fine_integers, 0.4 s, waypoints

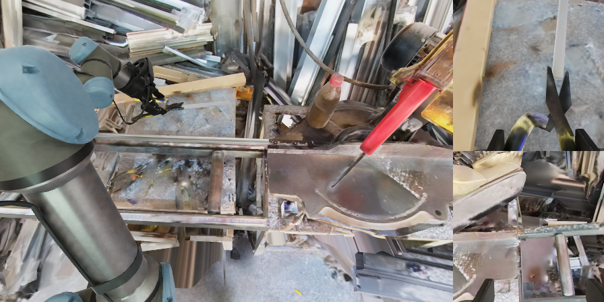R 373 -687 422, 48 1 -88, 0 -100 -1, 88. L 656 317 58, 18 -46 -87, -94 -35 0, 70. Camera 91 3 763, 49 8 -87, 11 -99 -2
37262,-68662,42172,-30320,31,-7766,8758,65632,31671,5803,22834,-15928,6109,7007

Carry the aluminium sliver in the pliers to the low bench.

37263,-68662,42178,-30320,30,-7767,8760,65537,31662,3278,22838,-15893,6099,2985
